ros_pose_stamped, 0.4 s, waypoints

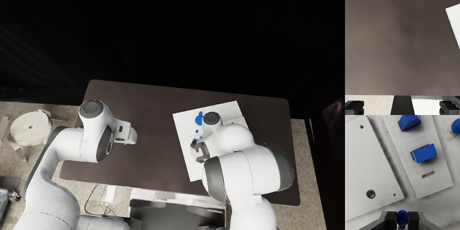R 458 -188 51, -2 -20 -98, 100 -8 0, 11. L 332 253 310, 1 0 -100, -1 -100 0, 78. Camera 40 1 1189, 44 3 -90, 10 -100 1
right_pose: {position: {x: 0.4580, y: -0.1880, z: 0.0506}, orientation: {x: 0.732, y: 0.674, z: -0.075, w: 0.070}}
right_gripper: {position: 0.0113}
left_pose: {position: {x: 0.3315, y: 0.2533, z: 0.3100}, orientation: {x: 1.000, y: -0.003, z: 0.007, w: 0.002}}
left_gripper: {position: 0.0779}

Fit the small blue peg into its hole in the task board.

right_pose: {position: {x: 0.4493, y: -0.1878, z: 0.0592}, orientation: {x: 0.764, y: 0.645, z: 0.024, w: -0.019}}
right_gripper: {position: 0.0000}
left_gripper: {position: 0.0780}
